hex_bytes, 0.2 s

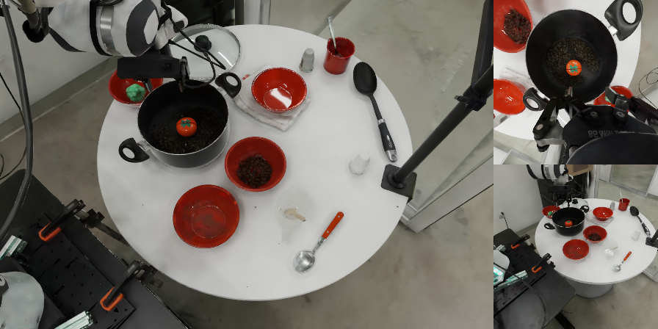R -214 718 590, 1 100 -2, -100 1 0, 79. Camera 871, -1 89 45, 100 1 0

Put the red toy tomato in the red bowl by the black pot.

8F071A91F7FE7FD7971D9
